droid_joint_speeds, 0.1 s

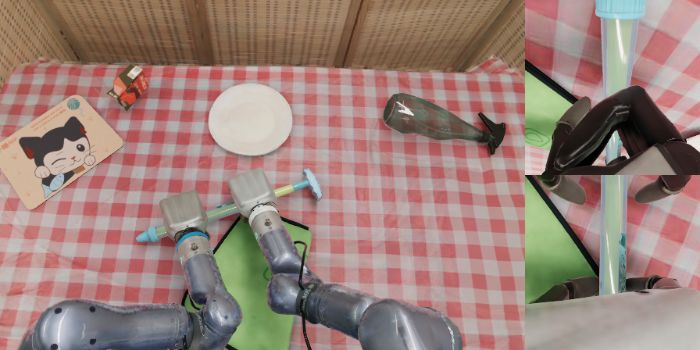R joints 86 -108 4 -54 -8 39 -39, 491 21 34, -11 29 -95, 93 38 1, 22, tips -5 95 111, -20 116 141, -26 79 95, -37 81 73, -56 79 71. L joints -85 -115 -23 -64 -23 83 53, 454 108 36, 12 -32 -94, 93 37 -1, 52, tips 16 85 125, 31 130 140, 29 79 81, 42 79 67, 57 78 57. Camera 248 -13 861, 36 -1 -93, 3 -100 3

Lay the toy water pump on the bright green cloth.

[0.00, 0.00, 0.00, 0.00, 0.00, 0.00, 0.00, 1.00, 0.000, 0.000, 0.000, 0.000, 0.000, 0.000, 0.000, 0.000, 0.000, 0.000, 0.000, 0.000, 0.000, 0.000, 0.000, -0.01, 0.46, -0.15, -0.73, -0.16, 0.36, 0.06, 0.43, 0.000, 0.000, 0.000, 0.000, 0.000, 0.000, 0.000, 0.000, 0.000, 0.000, 0.000, 0.000, 0.000, 0.000, 0.000]
